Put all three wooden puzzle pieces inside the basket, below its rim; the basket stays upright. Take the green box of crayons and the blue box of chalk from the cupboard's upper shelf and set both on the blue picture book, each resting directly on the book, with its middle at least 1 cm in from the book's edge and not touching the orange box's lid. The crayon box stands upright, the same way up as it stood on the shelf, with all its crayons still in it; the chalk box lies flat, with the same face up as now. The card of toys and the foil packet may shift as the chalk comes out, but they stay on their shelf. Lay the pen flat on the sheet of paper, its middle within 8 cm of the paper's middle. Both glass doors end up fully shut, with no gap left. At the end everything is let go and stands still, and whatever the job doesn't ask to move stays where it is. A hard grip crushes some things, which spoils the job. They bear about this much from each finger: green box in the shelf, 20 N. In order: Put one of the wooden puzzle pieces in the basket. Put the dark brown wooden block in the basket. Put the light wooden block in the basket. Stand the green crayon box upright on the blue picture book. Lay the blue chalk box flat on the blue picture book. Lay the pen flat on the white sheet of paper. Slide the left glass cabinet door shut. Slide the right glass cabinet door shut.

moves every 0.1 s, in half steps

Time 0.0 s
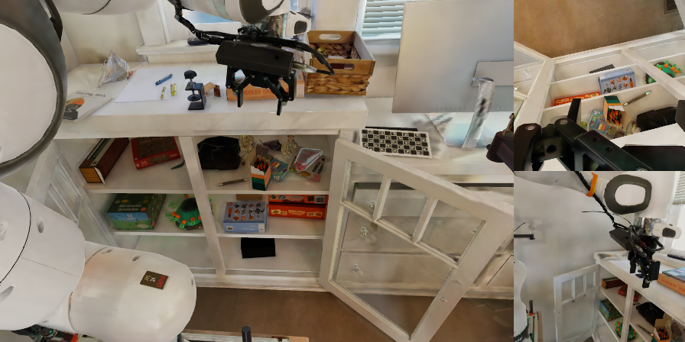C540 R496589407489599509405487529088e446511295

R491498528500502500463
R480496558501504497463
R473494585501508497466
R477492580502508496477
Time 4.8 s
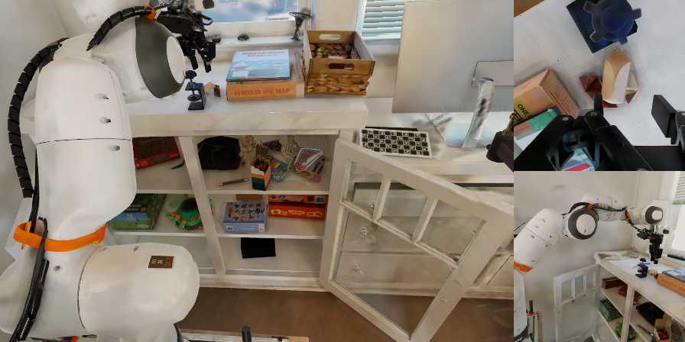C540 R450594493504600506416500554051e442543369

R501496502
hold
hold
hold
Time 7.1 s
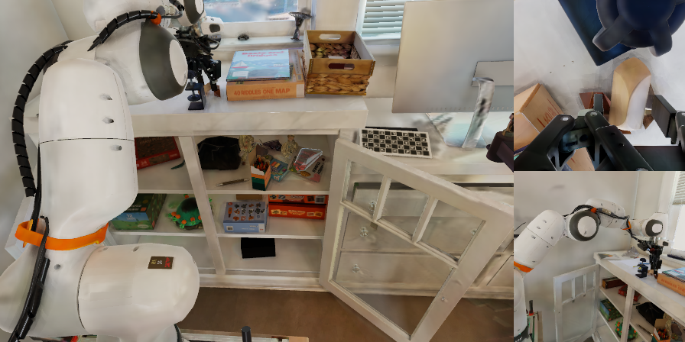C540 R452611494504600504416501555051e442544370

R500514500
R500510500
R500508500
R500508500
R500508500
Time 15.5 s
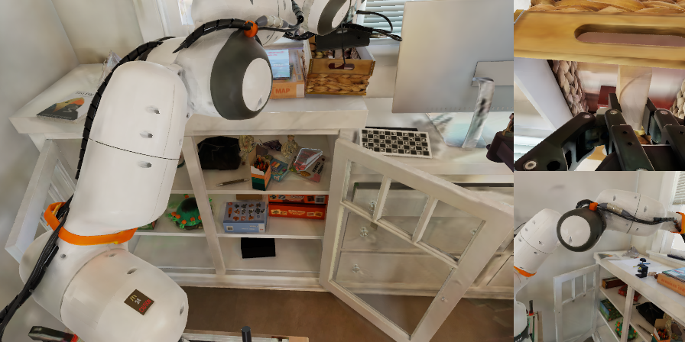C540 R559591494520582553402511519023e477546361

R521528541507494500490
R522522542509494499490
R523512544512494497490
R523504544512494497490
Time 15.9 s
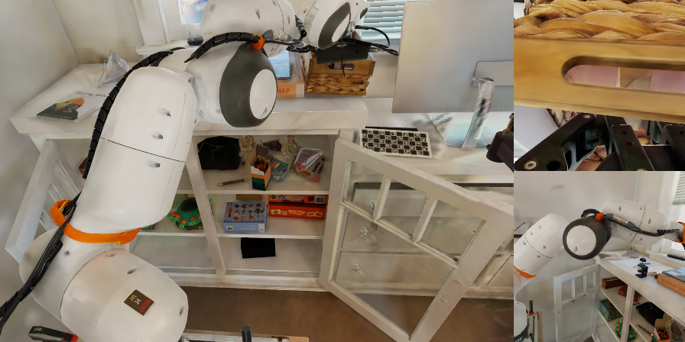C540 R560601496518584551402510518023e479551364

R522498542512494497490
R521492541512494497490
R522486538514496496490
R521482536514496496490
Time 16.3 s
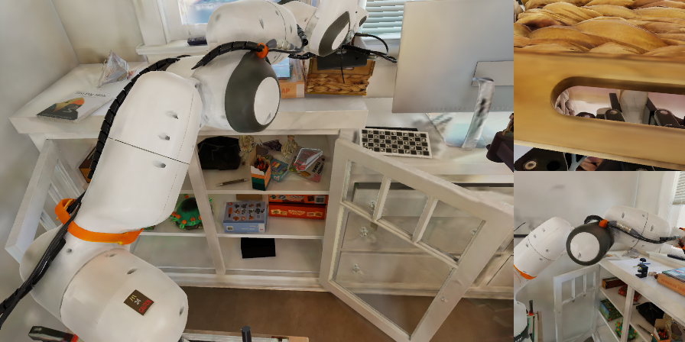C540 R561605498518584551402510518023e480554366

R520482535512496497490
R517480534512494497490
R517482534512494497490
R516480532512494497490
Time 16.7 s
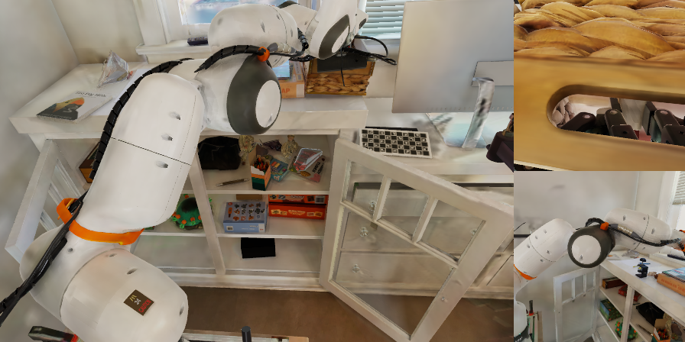C540 R561607499519584552402511518023e480556366

R515480530512496497490
R517480529512496497490
R516480528511496498490
R514480529511496498490
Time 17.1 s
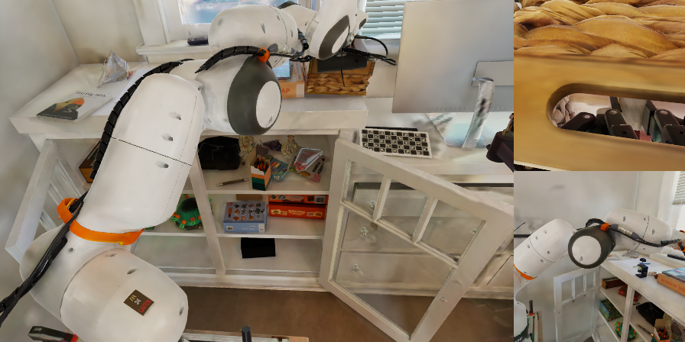C540 R561607499519583552402511518023e480556367

R514480529511496498490
R514480524511496498490
R512476521510496497490
R510472517507496496490
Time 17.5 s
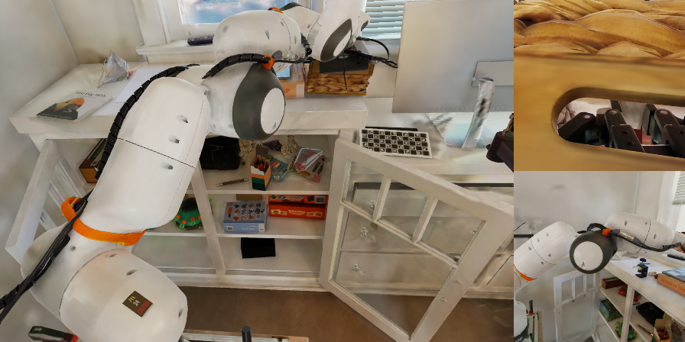C540 R563607501517582554402509517023e482559367

R506474515505498497490
R504474511
R500500500500500500490
hold
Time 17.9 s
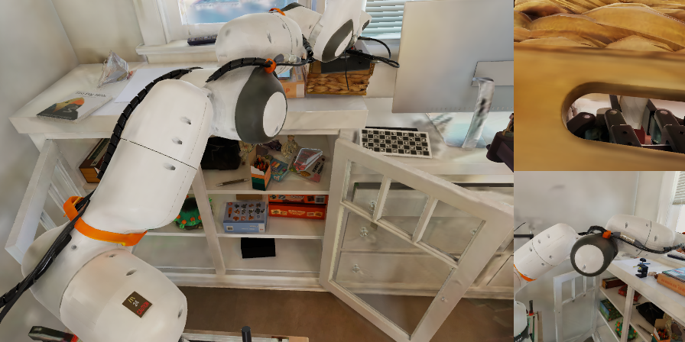C540 R563607501518581555402510517023e482560367

hold
hold
R499500498500500500518
R499500498500500500518
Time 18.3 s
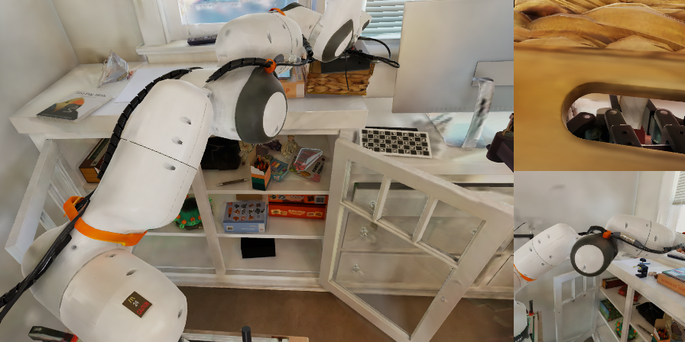C540 R563607501518581555402510517027e482560367

R499500498500500500518
R499500498500500500510
hold
hold
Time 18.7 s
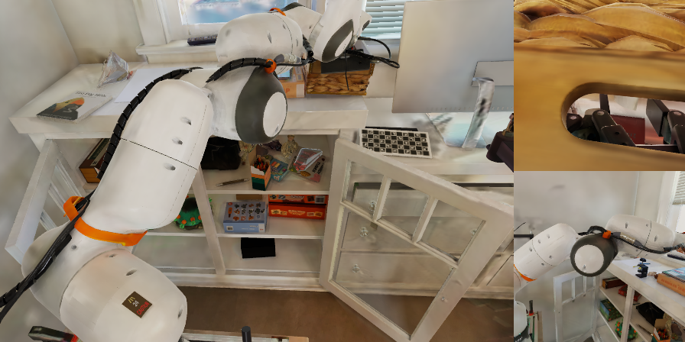C540 R563607501517581555402509517041e482560367

hold
R494456482
R490412467
R484372445
R475334422
R471352427497498502540
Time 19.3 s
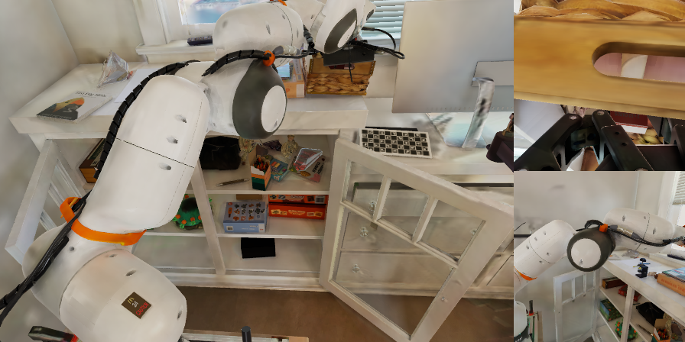C540 R565597499519580557402510518042e482555365

R451354415495500503540
R436362410495502503540
R443394422495502503534
R421420432489516509524
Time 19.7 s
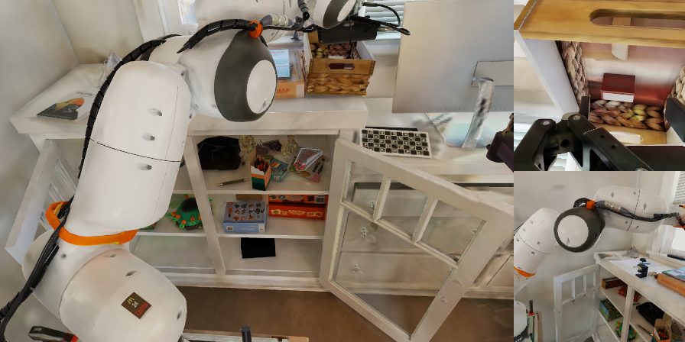C540 R560582493517580557402509517078e478544359

R407444443486528515515
R415458453486530513505
R409464458486534513500
R409468458486538513500
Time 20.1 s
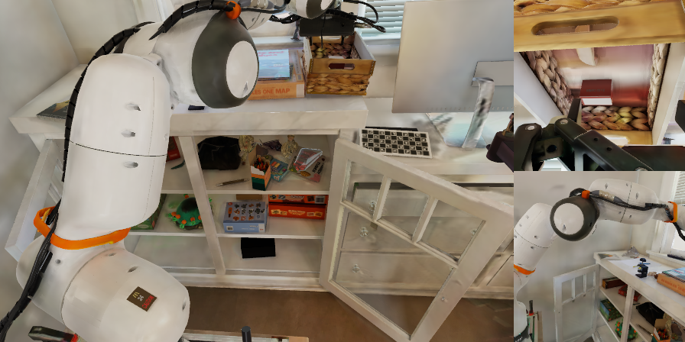C540 R549581492517584552403503526088e472539358

R414468455487538514500
R409466456487538514500
R408466454487540514500
R415464453489540513500
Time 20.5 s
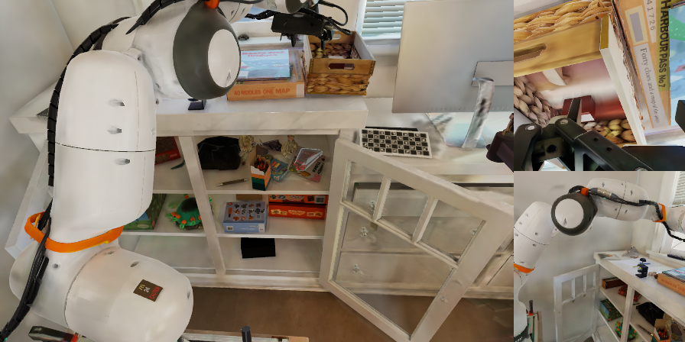C540 R536583493517588544409498540088e466537359

R413464454489542513500
R411464455489542513500
R418462455488540512500
R418462458488540512500
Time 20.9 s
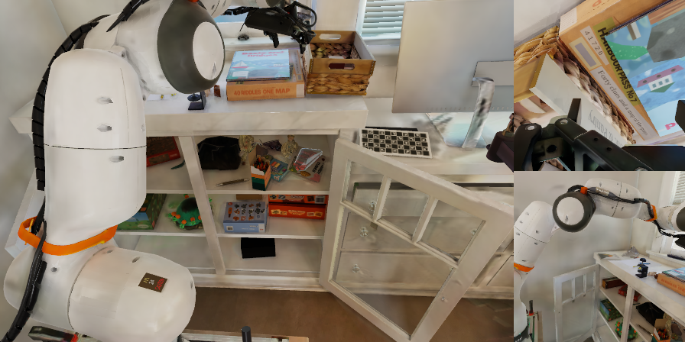C540 R520585493516592536418493556088e460535359

R418462458489542513500
R425460463490542510500
R424458465490542510500
R424458468490544510500
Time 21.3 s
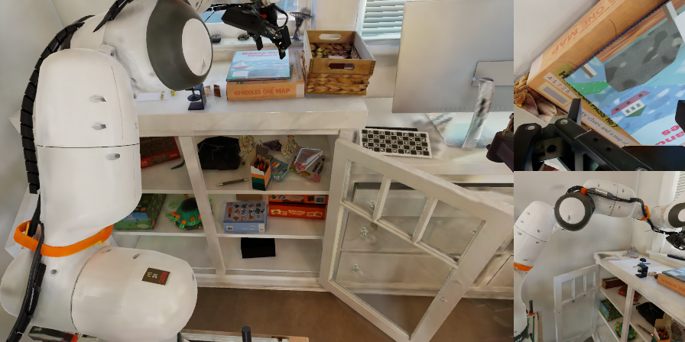C540 R505587492513595528429490569088e455535360

R433458472492542509500
R433462476491542508500
R433470481491544508500
R440472484491542508500
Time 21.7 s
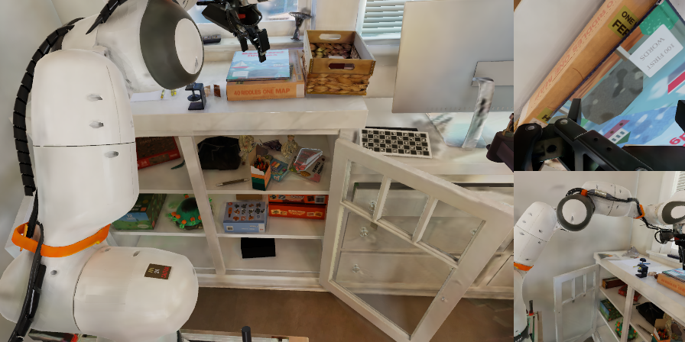C540 R491588491509597521442488581088e452536362

R438480490492542507500
R435484492492542507500
R431488494492542509500
R427490494492542509500
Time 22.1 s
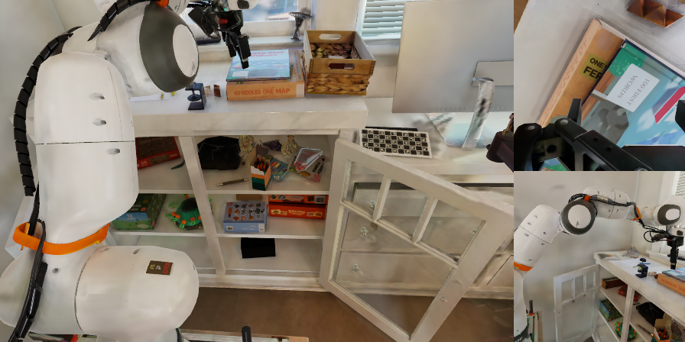C540 R479593492506599514457490590088e449539365

R425494498493542511500
R429494497494540510500
R450484494495532507500
R459478494497528506500
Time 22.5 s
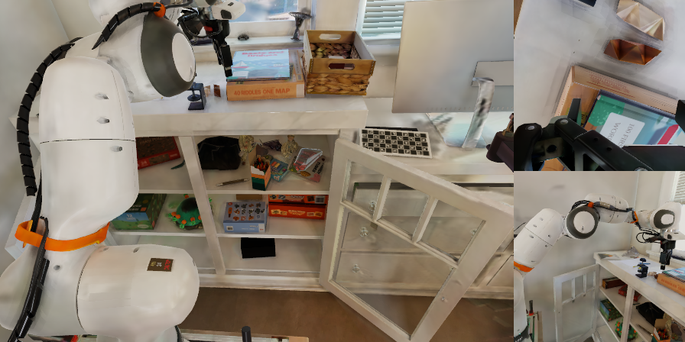C540 R468599493502600509470492595088e446543369

R467472491497526506500
R469470490499526505500
R472468491498524504500
R473468490498522504500
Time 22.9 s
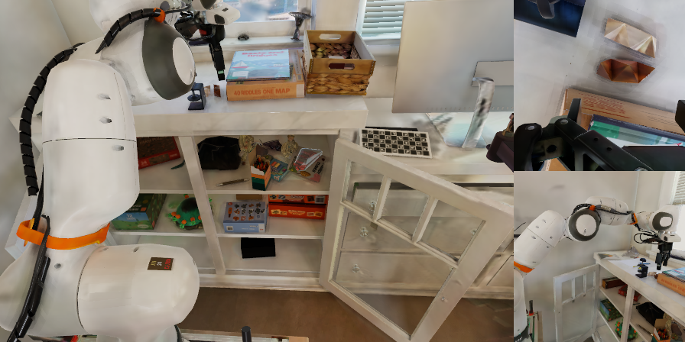C540 R463602494499600507478493597088e445545371

R478464490498518501500
R482464489498518501500
R484462488498516501500
R484462488499516503500
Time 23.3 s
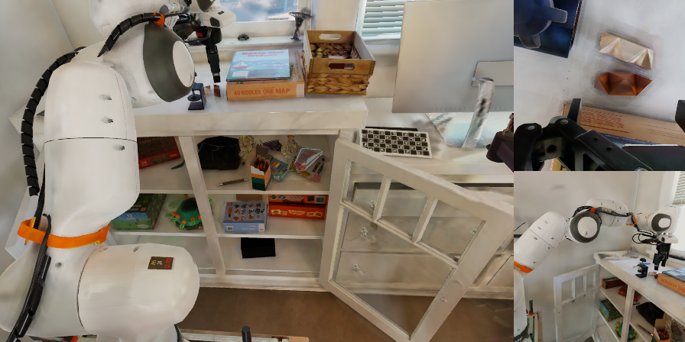C540 R460604494498600506482494598088e445547372

R484460488499516503500
R488458488500514500500
R493456488500512500500
R497454488500512500500
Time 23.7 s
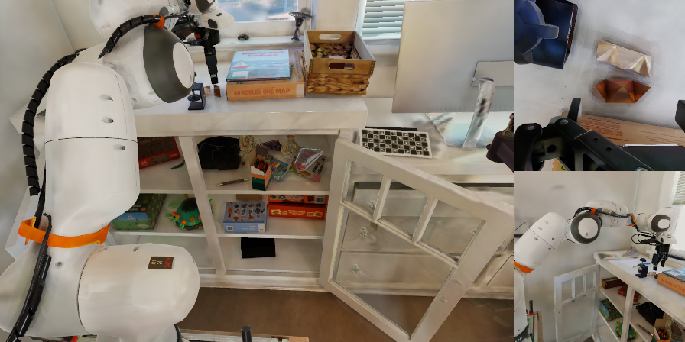C540 R458604494497600505484494599088e444547372

R499452487500512500500
R501452486502510499500
R502452487502510499500
R503458485500508500500
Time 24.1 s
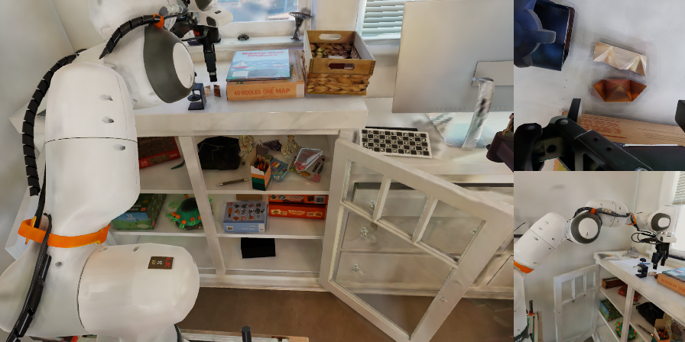C540 R458602495497600506487494599088e444547372

R503466485
R502478487
R500492493
R500502496
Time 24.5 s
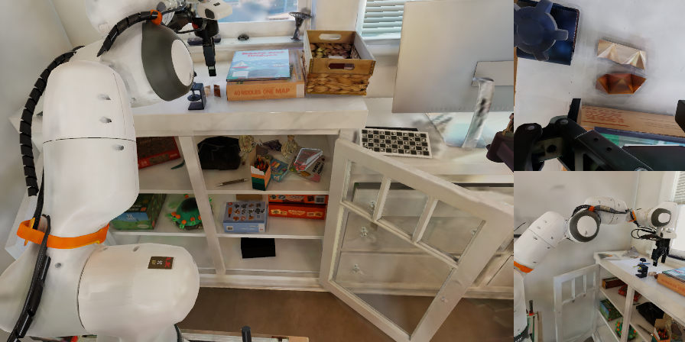C540 R458597493498600506489494599088e444546371

R499508498
R499508498
R499508498
R499506498
R500504500
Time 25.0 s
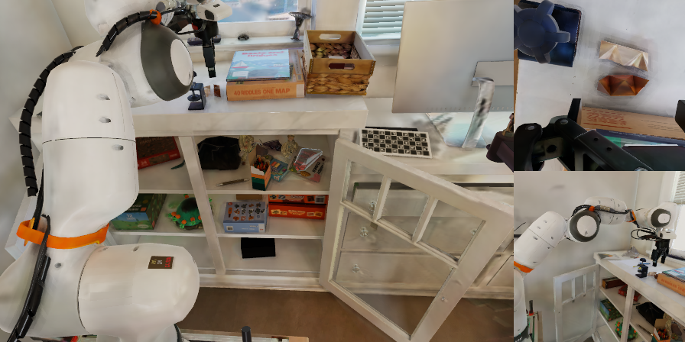C540 R458598493498600505489495599088e444546371

hold
hold
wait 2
R502526511503500498500
R502550520
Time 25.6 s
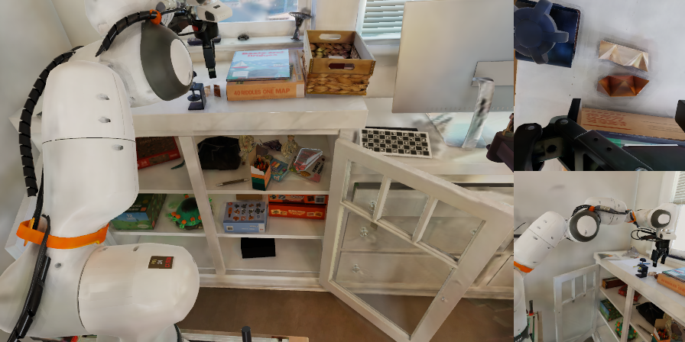C540 R458600493498600506489494599088e444546371

R502560520
R503564517
R502558515
R502550515
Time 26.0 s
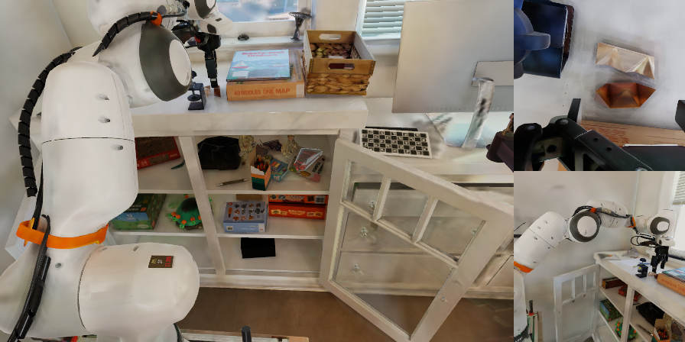C540 R458607494498600505489494599088e443546371

R501536513
R501530513
R501526513
R501526513
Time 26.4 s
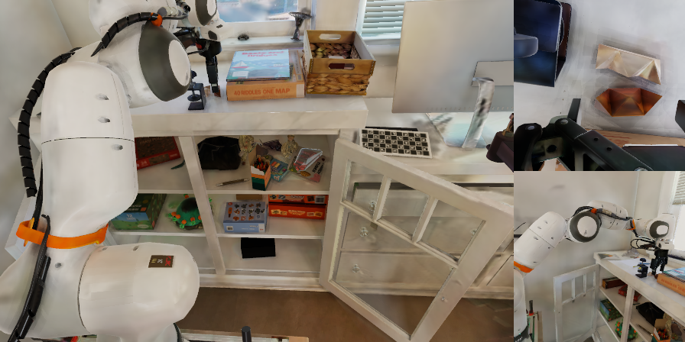C540 R458612494498600505490495599088e443546372

R501526513
R501528513
R501528513
R501524513
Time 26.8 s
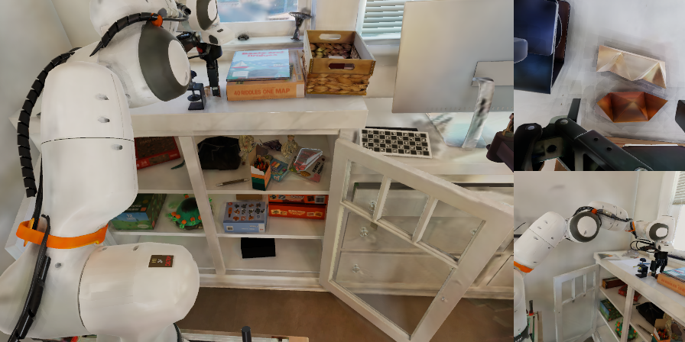C540 R458615494498600505490495599088e443546372

R501518513
R501512513
R499510514
R499508514
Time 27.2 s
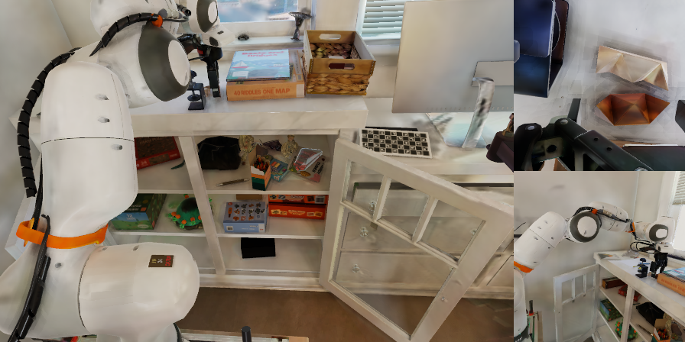C540 R458616495498600506490494599088e443547372

R500508512
R501506509
R500502507
R501498506
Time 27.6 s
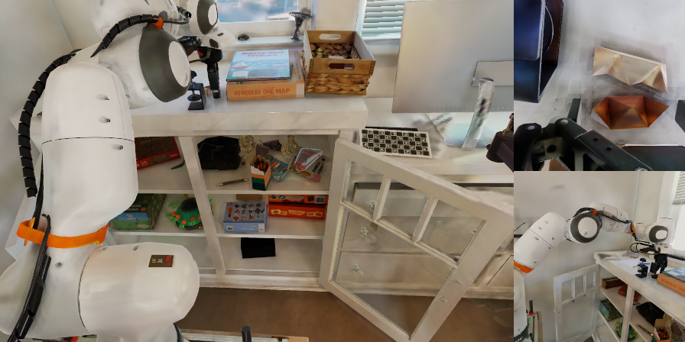C540 R458618495498600506489494599088e443547372

R500496504
R500496504
R500498504
R501500502
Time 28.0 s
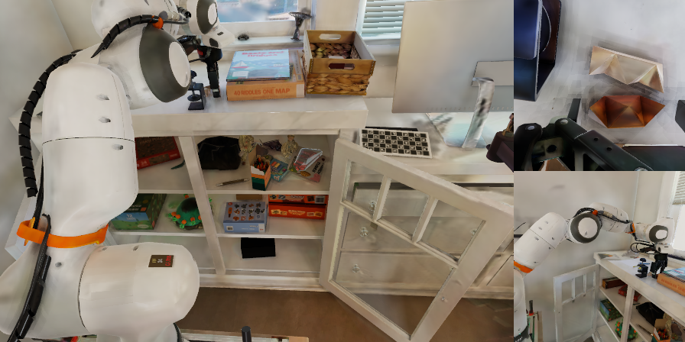C540 R458617496499600507489493599088e443548372

hold
hold
hold
hold
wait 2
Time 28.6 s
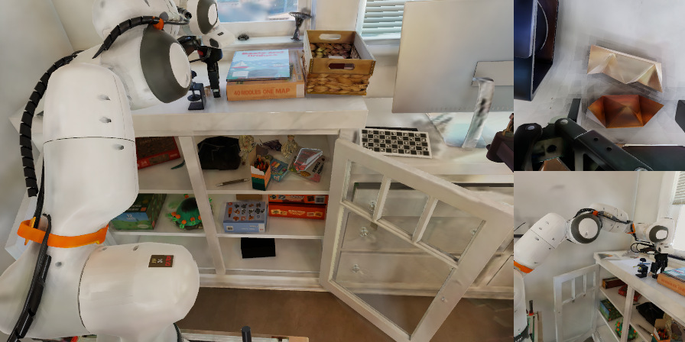C540 R458617497499600507489493599088e443548373

hold
R498498497500500500460
R498498497500500500460
R498500497500500500460
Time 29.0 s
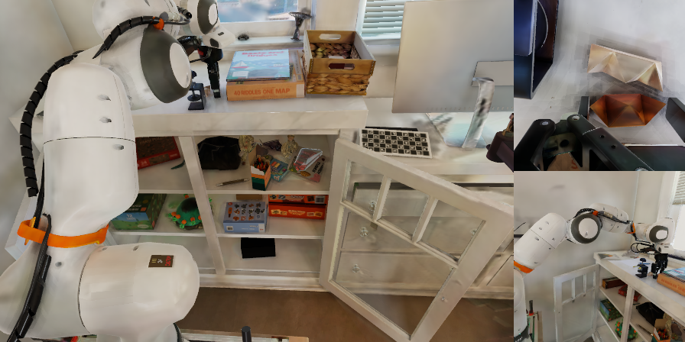C540 R459617497499600507489493599069e443548373

R498500497500500500460
R498502497500500500460
R498502497500500500460
R498502497500500500460
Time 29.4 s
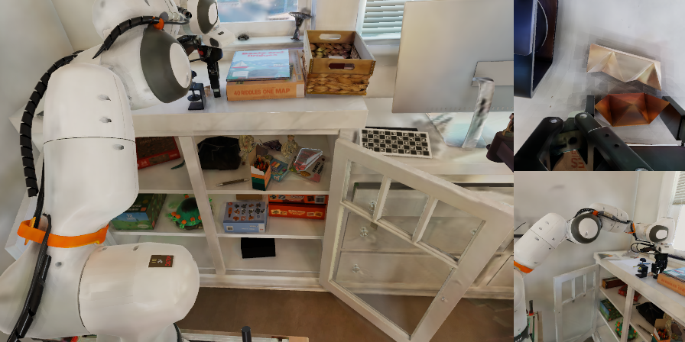C540 R459617497499600507489493599064e443548373

R498502497
R498502497
R498500497
R498500497
R498500497
R498500497
R498500497
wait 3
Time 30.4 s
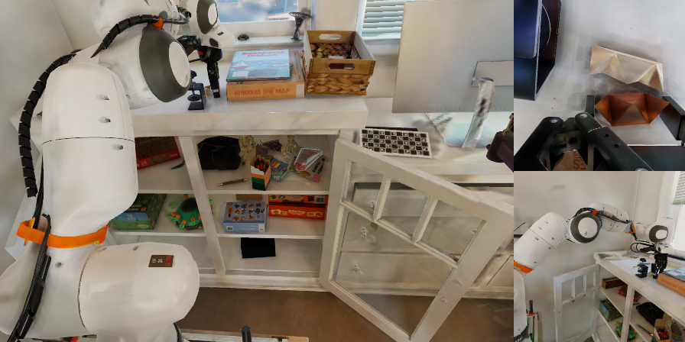C540 R458617496499600507489493599064e443547372

hold
hold
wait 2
R491454501
R479408500502500499490
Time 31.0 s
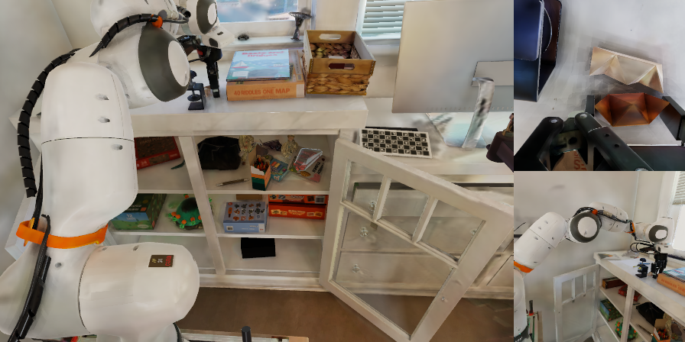C540 R458616496498600507489493599064e443546371

R486364496506498499490
R499334491511500498490
R531346486510486490490
R558370480508472482490
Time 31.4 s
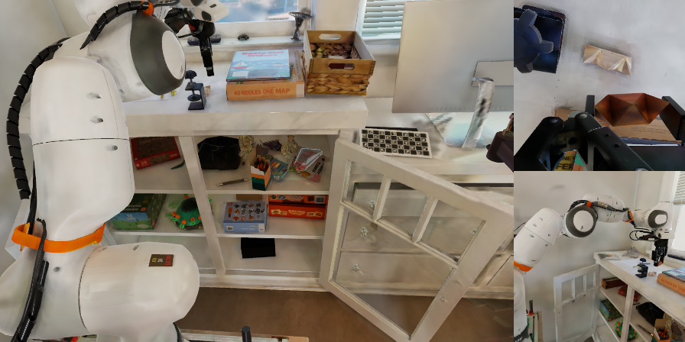C540 R457595496499599514484486598064e443541368

R581400481507462475490
R593418481506456474490
R600430481505454472490
R604434484505454472490
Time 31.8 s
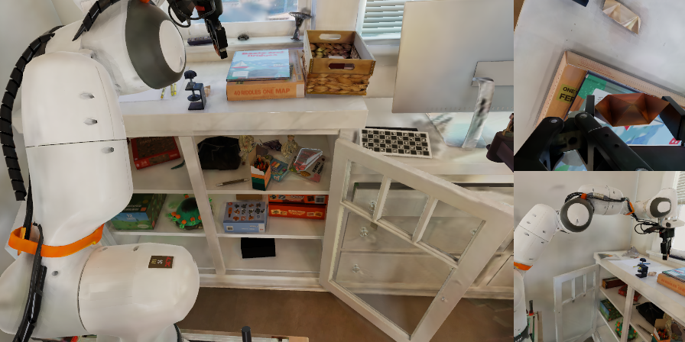C540 R469582494507598519460486591064e445537364

R604442488507456473490
R603450491508458474490
R586462492507466480490
R586472492507468480490
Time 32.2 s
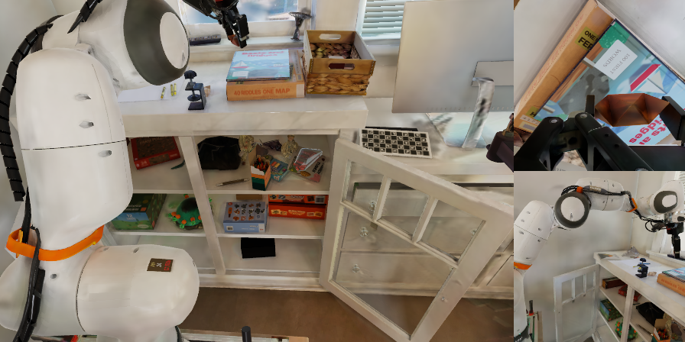C540 R482575493513596525441487580064e448533360

R590476496509468479490
R593478497510468481490
R600482497510468481490
R605484497510468481490
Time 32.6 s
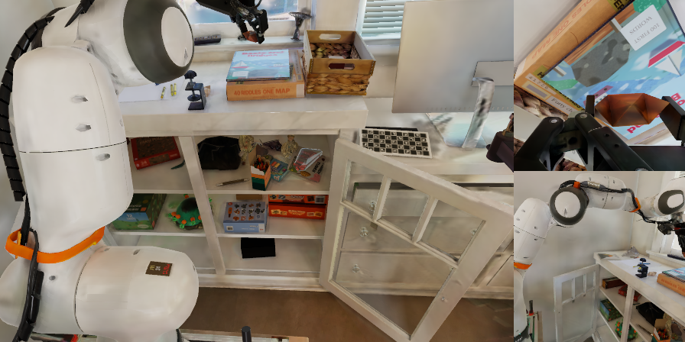C540 R496574493517593532428490568064e451531357

R601486499510468481490
R599486500509468483490
R595486505510468485490
R592486507511468487490
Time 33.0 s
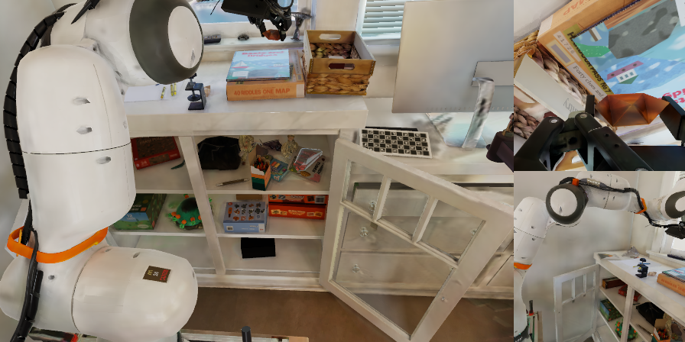C540 R509573493520591537418494557064e454530355

R595486507513466486490
R596486509513466486490
R595486512512466484490
R598486513512466484490
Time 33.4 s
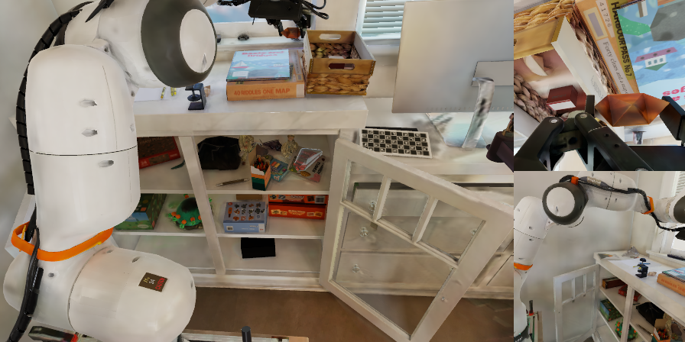C540 R525572492519587546409499540064e460530354

R601488518512466484490
R601492522512468484490
R606492526513466483490
R609490532515466482490
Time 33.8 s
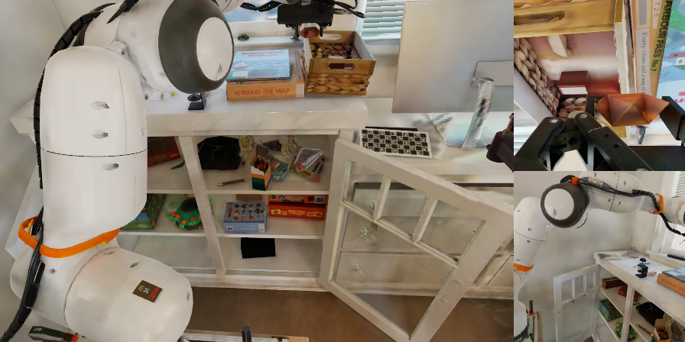C540 R538573491517583553403505524064e465532354

R610488533515466482490
R606504535513470486490
R602522540511472487490
R587528542510476490490
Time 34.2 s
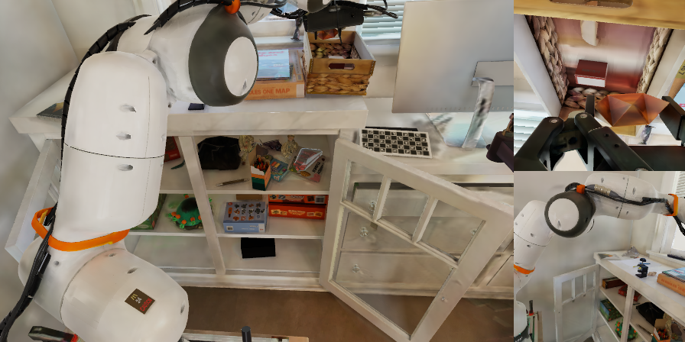C540 R551575492514580558401510510064e473537356

R566548545506484494490
R548562544503490498490
R537572543502494499490
R529554538
